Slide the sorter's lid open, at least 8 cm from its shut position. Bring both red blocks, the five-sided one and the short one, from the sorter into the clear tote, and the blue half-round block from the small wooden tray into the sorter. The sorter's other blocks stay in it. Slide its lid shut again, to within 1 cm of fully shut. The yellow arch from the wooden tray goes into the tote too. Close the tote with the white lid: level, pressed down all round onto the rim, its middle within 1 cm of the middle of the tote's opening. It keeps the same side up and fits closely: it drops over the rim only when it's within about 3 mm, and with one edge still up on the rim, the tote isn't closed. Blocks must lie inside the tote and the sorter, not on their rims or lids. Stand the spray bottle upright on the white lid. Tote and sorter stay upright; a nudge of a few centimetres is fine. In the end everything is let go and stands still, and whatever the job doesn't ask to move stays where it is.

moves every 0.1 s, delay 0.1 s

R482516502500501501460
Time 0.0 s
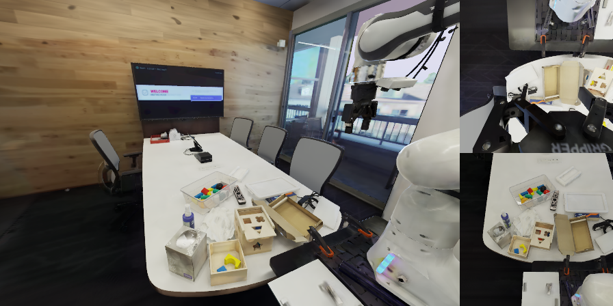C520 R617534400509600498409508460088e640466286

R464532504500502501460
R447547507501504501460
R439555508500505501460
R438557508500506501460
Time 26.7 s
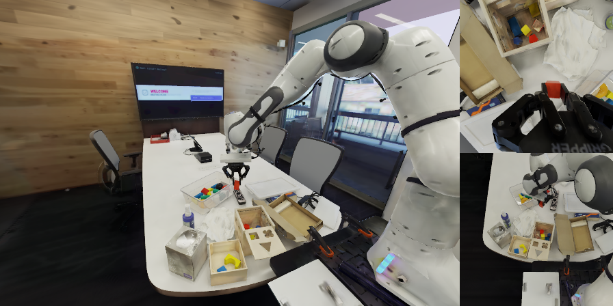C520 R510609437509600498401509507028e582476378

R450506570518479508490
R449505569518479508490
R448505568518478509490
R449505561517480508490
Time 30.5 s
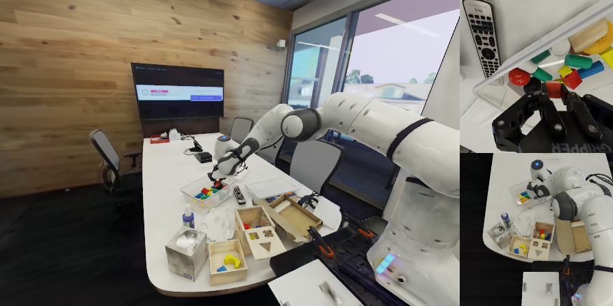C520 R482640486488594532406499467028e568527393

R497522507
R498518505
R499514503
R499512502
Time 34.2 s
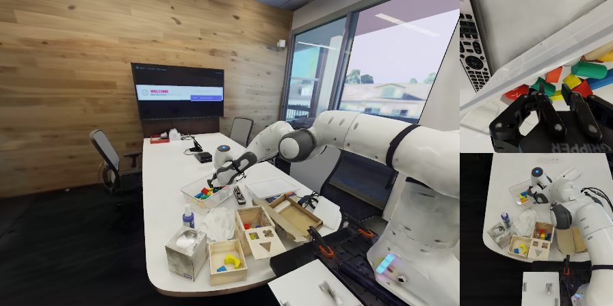C520 R481648488487593534405498468037e568537393

R518422482496486497500
R525415475494477495500
R531419463492466494463
R536427453491457493463
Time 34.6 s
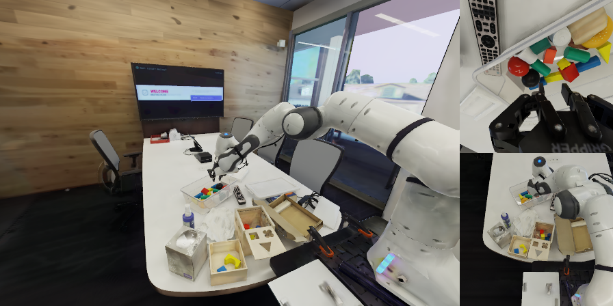C520 R482630488483594531410498457035e571521395

R538446443491451490466
R539461438491447489477
R537476436492444488487
R535486438493443489500
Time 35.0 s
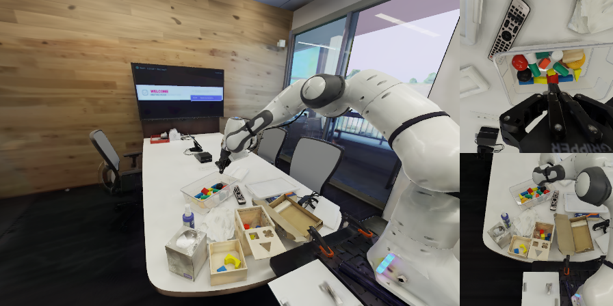C520 R490614477478597514437497423002e584502398

R534492441495443489500
R534495445497444488500
R533495448499444488500
R533494450500444487500
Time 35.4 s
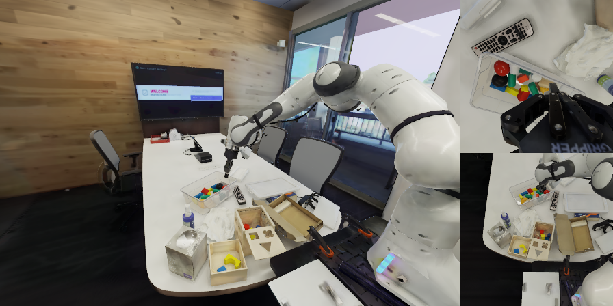C520 R499614460486599496492495400000e592495399

R533493452502444487500
R534493454503443487500
R535493455505444488500
R536493456506444488500
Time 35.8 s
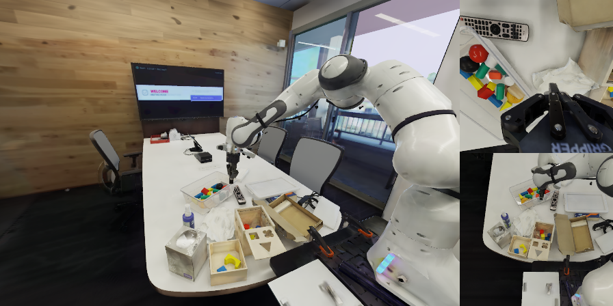C520 R505616448497600492538494408000e594491398

R538492457507444489500
R538492457508444489500
R538492458510444490500
R537492459512444493500
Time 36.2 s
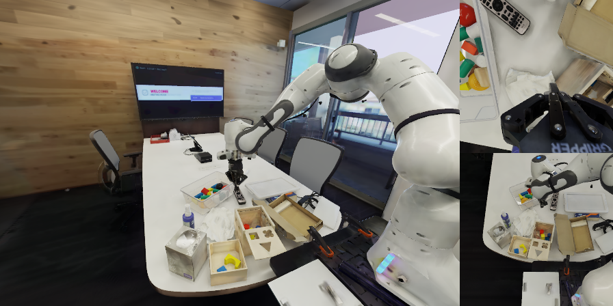C520 R514618433511599501583491445000e595484394

R534493459512444495500
R534494459512444496500
R534494459513444498500
R533494459513444499500
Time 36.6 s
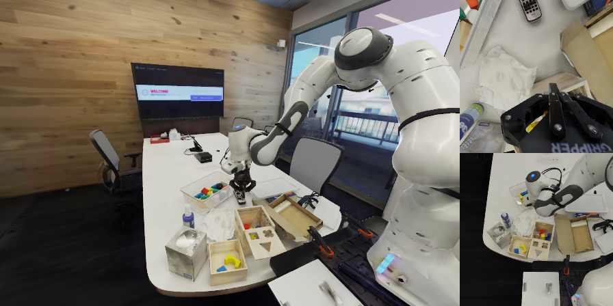C520 R520620423511598515599491488000e597477388

R534495459513444500500
R533495460512444502500
R529494463511449502500
R525494466510454502500
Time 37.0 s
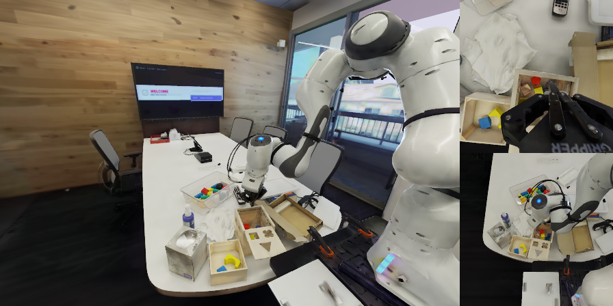C520 R530622409494595529588491547000e599470382

R517492474509465502500
R511491480507474502500
R504490489505484502500
R500489495504490502500
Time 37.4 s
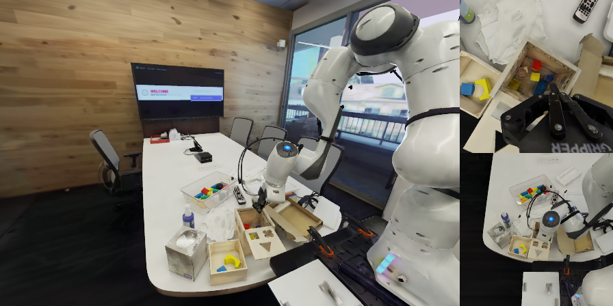C520 R535623401485594531571488569000e600467379

R499489499503494502500
R498490500502496502500
R498490500502497502500
R498491500502497502500
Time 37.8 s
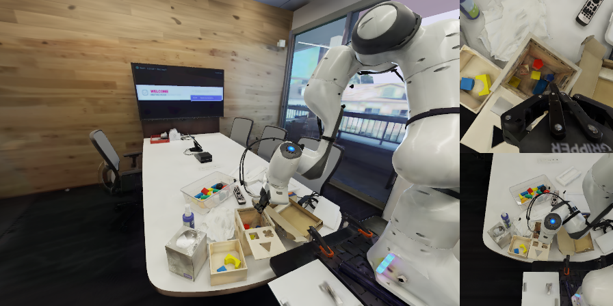C520 R535623401484593532569488571000e601467379

R499491500502498501500
R500493500
R499496500
R499498499
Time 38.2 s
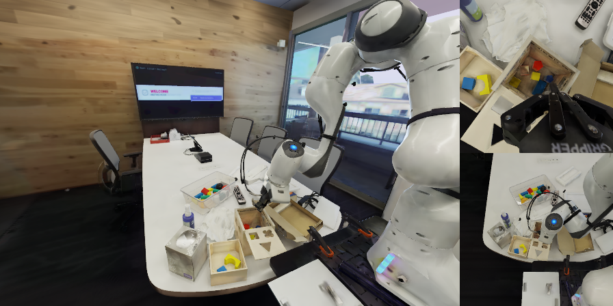C520 R535621401482593533568488572000e601466377

R498500499
R498502499
R499502499
R499502500
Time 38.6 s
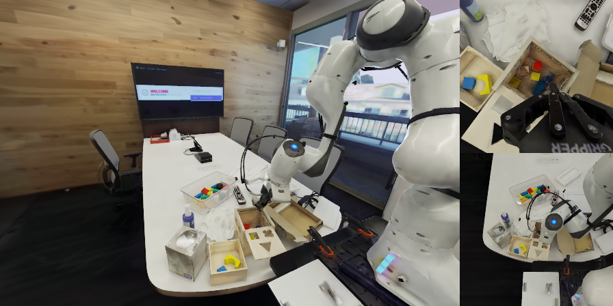C520 R535620401482592533568487572000e601465376

R499502500
R499502500
R499502500
R500502500
R500502500
R492514505499498499540
R484526510498495498540
R480532513498494497538
R477542517498493495528
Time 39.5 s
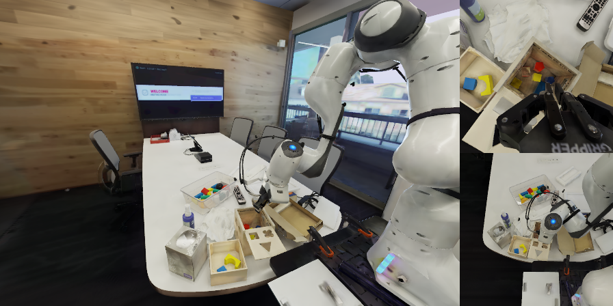C520 R533622402481593533567488574018e600467378

R476548519498492495519
R477546517498493495509
R484546513498495496500
R490545510499497496500
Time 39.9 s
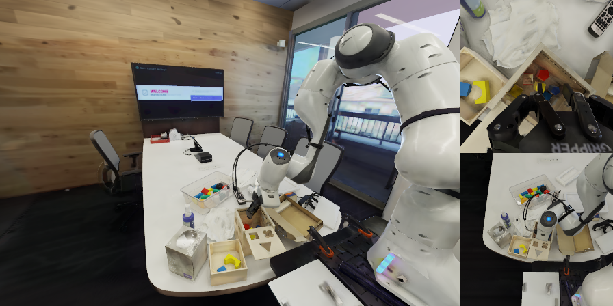C520 R526633406482594530561487578042e595477388

R496541508499498497500
R497537507500498498500
R498532507
R499529507
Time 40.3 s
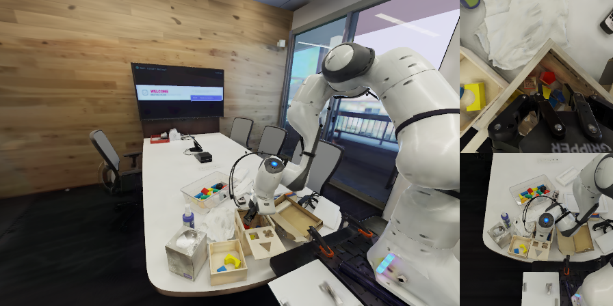C520 R525642406483595528560487579041e592486394

R499526506
R499524506
R499522507
R499520507501500498500
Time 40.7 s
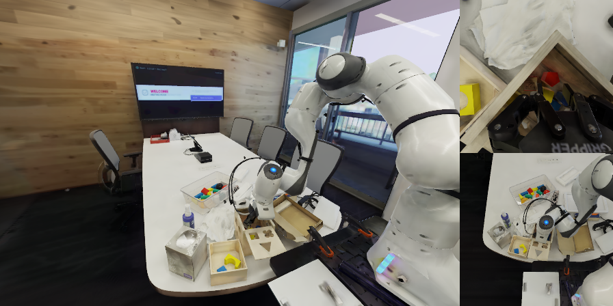C520 R525647406483595528560487579041e592490396

R499518507
R499516507503500498500
R499516508503499499500
R499515507504499500500
